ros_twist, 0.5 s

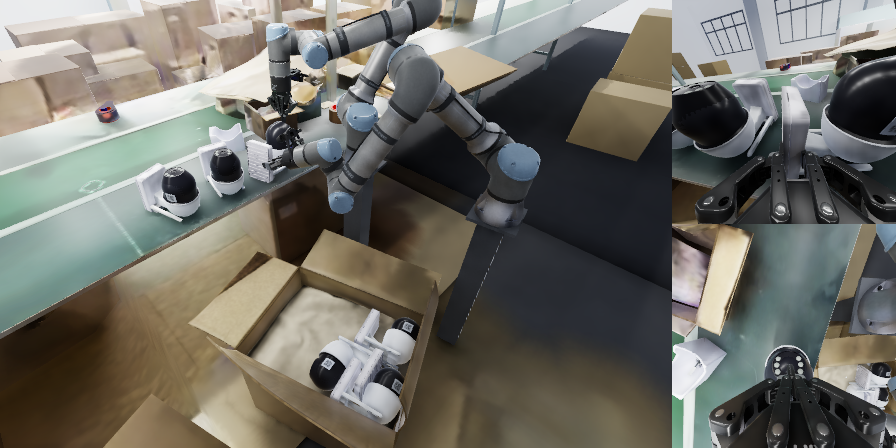R 127 -555 175, 6 1 -100, -7 100 0, 0. L 286 -506 74, 10 -89 -44, -99 -4 -13, 25. Camera 1049 344 756, -61 -43 -66, -57 82 0

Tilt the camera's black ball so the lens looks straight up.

right_twist: {linear: {x: 0.036, y: 0.002, z: 0.008}, angular: {x: -0.01, y: 0.09, z: 0.00}}
right_gripper: {position: 0.000}
left_twist: {linear: {x: 0.000, y: 0.000, z: 0.000}, angular: {x: 0.00, y: 0.00, z: 0.00}}
left_gripper: {position: 0.000}
